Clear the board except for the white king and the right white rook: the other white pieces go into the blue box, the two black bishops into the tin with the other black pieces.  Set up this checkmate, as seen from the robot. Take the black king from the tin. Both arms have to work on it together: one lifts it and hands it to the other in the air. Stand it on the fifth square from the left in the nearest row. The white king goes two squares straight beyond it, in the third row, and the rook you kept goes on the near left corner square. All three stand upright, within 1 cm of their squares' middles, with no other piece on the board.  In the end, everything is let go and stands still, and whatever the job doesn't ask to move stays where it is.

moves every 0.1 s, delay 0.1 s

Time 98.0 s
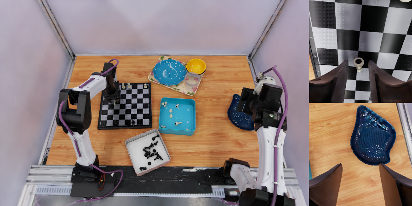C560 R597686354520565573596500474060 L441733390496595532599501510032

hold
hold
hold
hold
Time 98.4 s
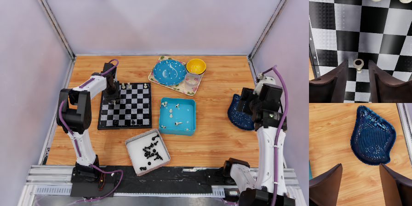C560 R597686354520565573596500474060 L441734391496595532599501510032

hold
L500500499500500500468
L500500499500500500468
L500499499500500500480
L500499499500500500486
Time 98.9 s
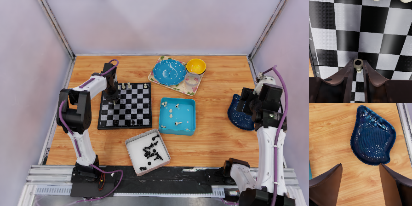C560 R597686354520565573596500474060 L441734390496595532599501510014

L500499499500500500486
L500499499500500500486
L500490497
L501480496
L506462491500504500490
L512444487500508500490
L538436487503516499490
L564437488505524498490
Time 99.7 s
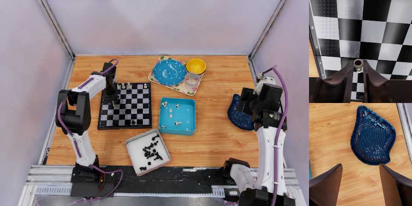C560 R597686354520565573596500474060 L441729387496596529600502508014

L584455484504531498490
L590473480501533499490
L584484481500533500490
L580489485500532500490
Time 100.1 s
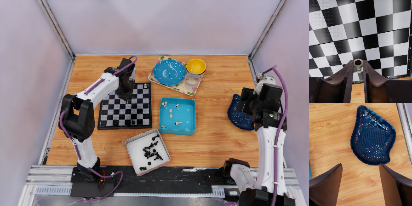C560 R597686354520565573596500474060 L465717383507594533598500479014

L581494488500533500490
L582496487499533500490
L585495486499533500490
L588493485500533499490
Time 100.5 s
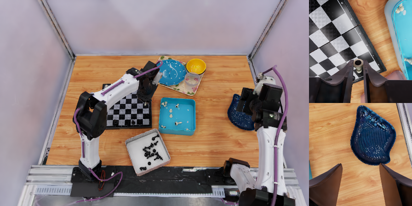C560 R597686354520565573596500474060 L490717379516594529586501449014

L583496484500530499490
L577500482499526500490
L560512484499518501490
L546521487498511501490
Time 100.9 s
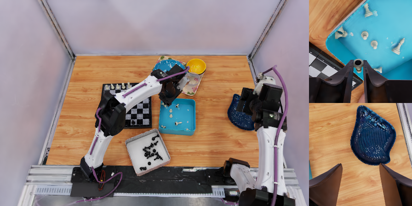C560 R597686354520565573596500474060 L517718375525594524568501427014

L524532490498506501490
L513536496499503500490
L509531500
L509527501501502497490
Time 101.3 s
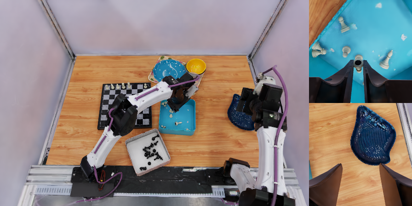C560 R597686354520565573596500474060 L523730372523595520563501423014

L510520503502502497490
L510517502502502497490
L509516502501502497490
L507515500
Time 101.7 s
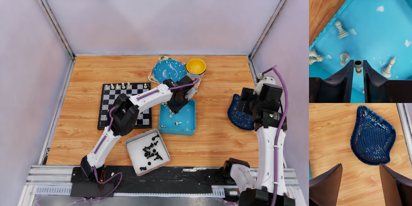C560 R597686354520565573596500474060 L524732373524595521564501423015

L505513498
L504509497
L506504499
L506501500
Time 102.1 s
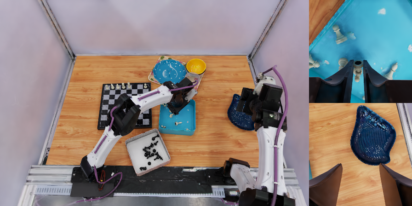C560 R597686354520565573596500474060 L524736373524595521563501423015

L505500499
L504500499
L503500499
L503499499
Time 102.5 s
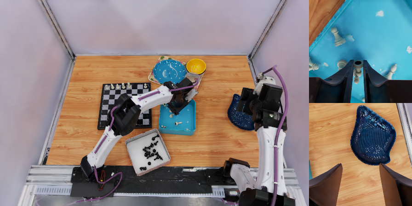C560 R597686354520565573596500474060 L525736373526594521563500422015

L503499500
L502498500
L502497500
L502496501
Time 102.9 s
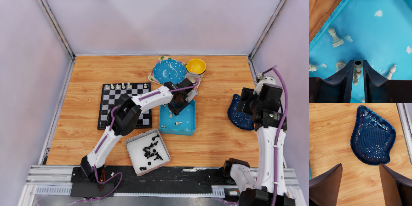C560 R597686354520565573596500474060 L526737372526595520562500422015

L501496501
L501497501
L501497501
L501497501
L501497501
L500498501
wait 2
L500498500500499500514
L500497500500499500512
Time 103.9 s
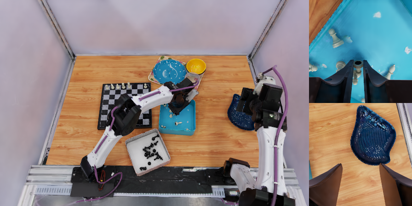C560 R597686354520565573596500474060 L526736372526594520562500422015

L499488500500499500511
L498480499
L496465498
L494452496500497501500
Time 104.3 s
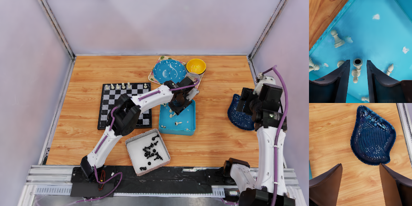C560 R597686354520565573596500474060 L527733373527594521562500422026

L481439500500491501500
L468431504500486502500
L442442515499479502500
L422453528500474501500
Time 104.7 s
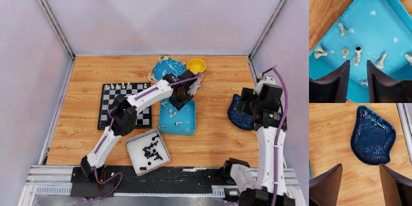C560 R597686354520565573596500474060 L526721373527594522564499424026

L404471539501468501500
L397487543500465502500
L404497542501466502500
L413501541502468501500
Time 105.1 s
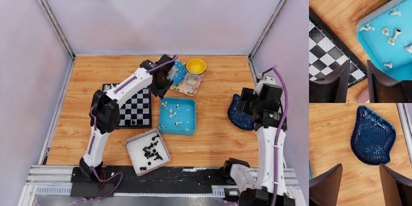C560 R597686354520565573596500474060 L500711385520594528583499444026

L416500540503469500500
L415497541503470500500
L417495541504472500500
L420497539504475500500
